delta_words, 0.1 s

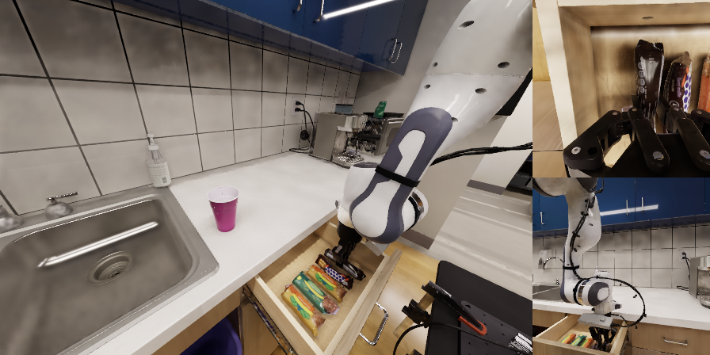R 270 487 396, 2 100 -3, -77 -1 -64, 27. Camera 553, 1 42 91, 100 -3 0

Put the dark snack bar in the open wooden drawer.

R left 3 down 8 away 7 tipaway 2 ccw 1 tipleft 1 close 1
